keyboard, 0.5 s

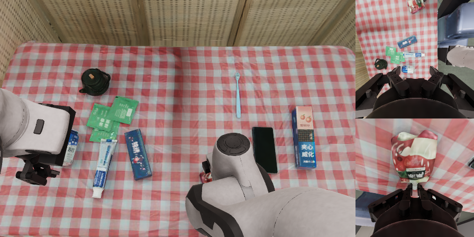R 156 822 43, 11 94 -32, 95 0 32, 14. L -244 522 133, 3 100 4, -10 4 -99, 85. Camera 846, 1 93 37, 100 -1 0

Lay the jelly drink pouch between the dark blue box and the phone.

R> a36 r41 w64 x14
